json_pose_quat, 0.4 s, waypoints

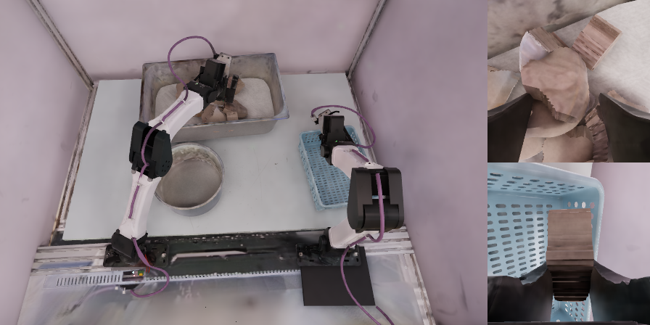R 358 -403 90, 58 -48 -66, 16 -73 67, 35. L 588 56 123, 79 -13 -60, -24 -97 -10, 84. Camera -158 -29 966, 46 -1 -89, -1 -100 1
{"right": {"position": [0.358, -0.403, 0.090], "rotation": [0.321, 0.892, 0.183, 0.262], "gripper": 0.035}, "left": {"position": [0.588, 0.056, 0.123], "rotation": [0.007, 0.886, -0.130, 0.445], "gripper": 0.084}}

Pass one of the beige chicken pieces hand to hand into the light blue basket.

{"right": {"position": [0.364, -0.402, 0.055], "rotation": [0.334, 0.883, 0.181, 0.274], "gripper": 0.025}, "left": {"position": [0.611, 0.064, 0.118], "rotation": [0.006, 0.884, -0.113, 0.454]}}
